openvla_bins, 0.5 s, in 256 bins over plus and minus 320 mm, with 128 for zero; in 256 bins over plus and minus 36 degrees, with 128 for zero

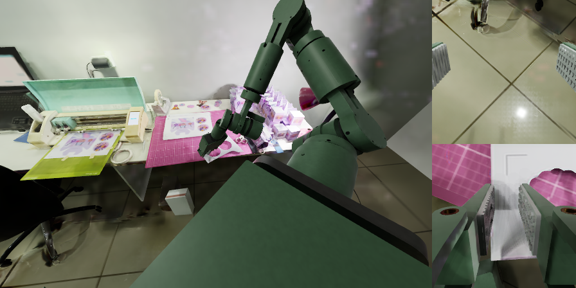R -54 47 738, -24 35 90, 84 -38 38, 21. L -693 588 544, -55 18 81, 65 -52 56, 85. Base. Head -49 46. Camera 581, -1 -71 -70

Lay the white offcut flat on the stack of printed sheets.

127 122 124 128 128 128 47 128 128 128 128 128 128 255 128 128 128 128 128
